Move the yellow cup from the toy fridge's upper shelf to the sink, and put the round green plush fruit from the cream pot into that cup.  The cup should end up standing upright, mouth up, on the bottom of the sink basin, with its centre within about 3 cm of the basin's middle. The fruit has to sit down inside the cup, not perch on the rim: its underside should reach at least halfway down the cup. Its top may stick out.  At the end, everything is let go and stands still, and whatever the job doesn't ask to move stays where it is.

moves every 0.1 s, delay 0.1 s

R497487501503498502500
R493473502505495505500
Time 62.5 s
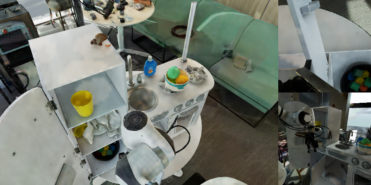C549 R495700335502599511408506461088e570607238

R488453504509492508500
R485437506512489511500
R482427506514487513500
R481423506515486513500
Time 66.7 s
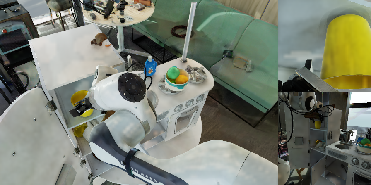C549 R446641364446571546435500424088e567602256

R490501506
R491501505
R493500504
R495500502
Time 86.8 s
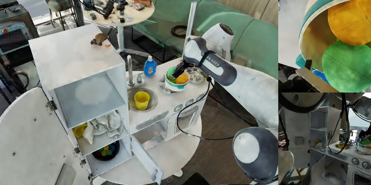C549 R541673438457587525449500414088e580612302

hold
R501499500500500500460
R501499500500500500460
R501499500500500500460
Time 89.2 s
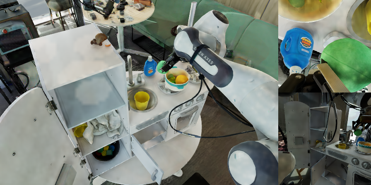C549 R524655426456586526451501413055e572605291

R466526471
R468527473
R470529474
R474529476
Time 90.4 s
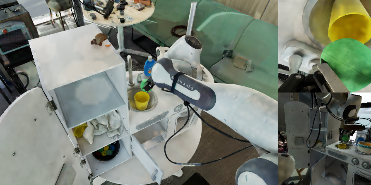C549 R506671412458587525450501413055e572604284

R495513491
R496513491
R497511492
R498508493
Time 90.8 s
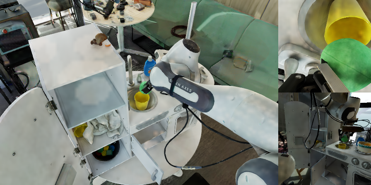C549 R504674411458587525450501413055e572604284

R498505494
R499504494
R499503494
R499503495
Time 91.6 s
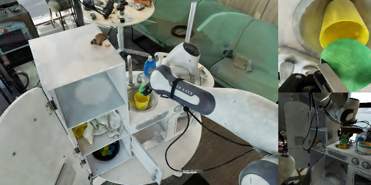C549 R504675409457587525450500413055e573604283

hold
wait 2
R495510503
R490517505
R489519505
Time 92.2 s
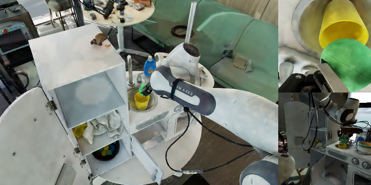C549 R504676409457587525450500413055e573604283

R490522506
R494521507
R496520507
R498517506
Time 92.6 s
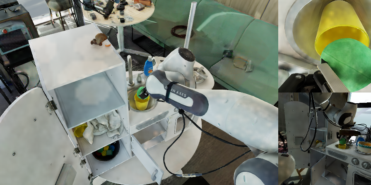C549 R501681409458587525449500414055e571603284

R498513506
R499511505
R499510505
R499511505
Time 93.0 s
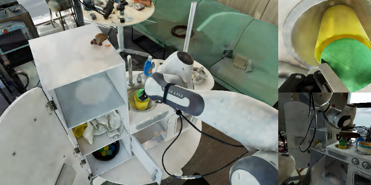C549 R501685410458587525448500415055e569603285

R498512505
R498510505
R498507505
R499504505
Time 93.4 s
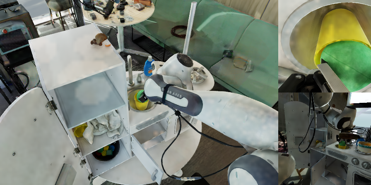C549 R501687409458587525448499415055e569603286

R499503505
R500502505
R500500504
R499499503
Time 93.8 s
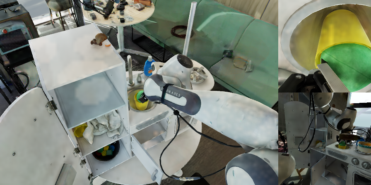C549 R501689410457587525449500414055e568603286

R499497502
R500497502
R500498501
hold
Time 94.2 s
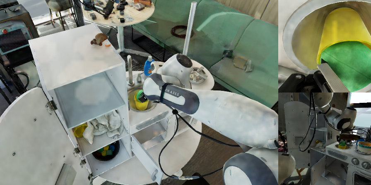C549 R501688411457587526450501414055e567603287

hold
R500501498
R500501498
R500501498
R500501498
R500501498
R500501498
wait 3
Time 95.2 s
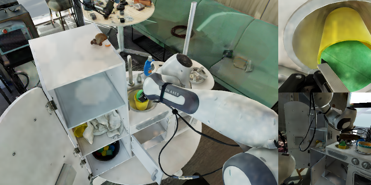C549 R501688411457587525450501413055e567603287

hold
R500500500500500501534
R500500500500500501534
R500500500500500500534
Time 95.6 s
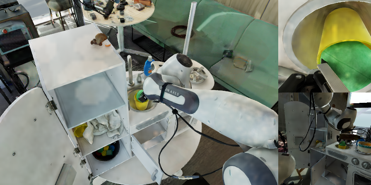C549 R501688411457587525450500414059e567603287

R500499500500500500526
R500499499500500500516
R500499499500500500507
hold
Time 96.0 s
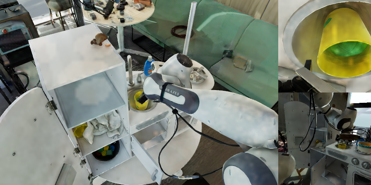C549 R501688411457587525450500414089e567603287

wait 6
R505487497
R511476494
R517461491
R522451488
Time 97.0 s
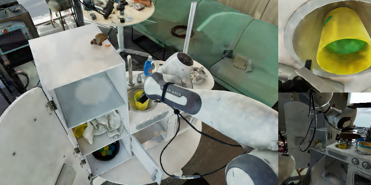C549 R502685410458587525451501413088e569603285

R523447487
R522448486
R519456487
R515463488
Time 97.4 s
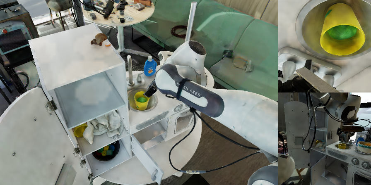C549 R509670407457586525451501413088e577604279

R509478492
R504490496
R501499499
R500503500
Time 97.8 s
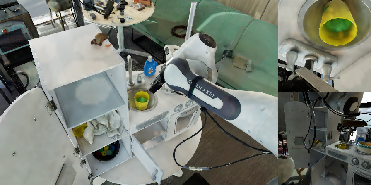C549 R512662404455586525451500413088e582605276

R500503501499502498500
R500503501499502498500
R500503501
R500503501
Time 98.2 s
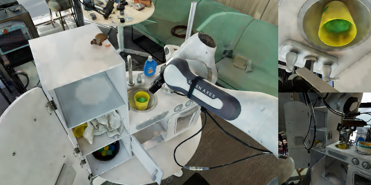C549 R512662404456586525451500413088e582605276

R500502502
hold
hold
hold
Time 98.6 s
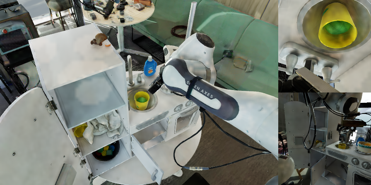C549 R511663404457587525450500413088e581605276

R501498501
hold
hold
hold
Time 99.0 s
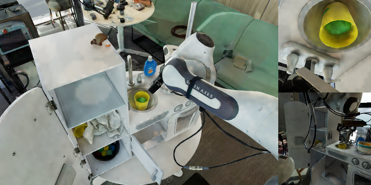C549 R512663405457587525450500413088e581605276

hold
hold
hold
hold
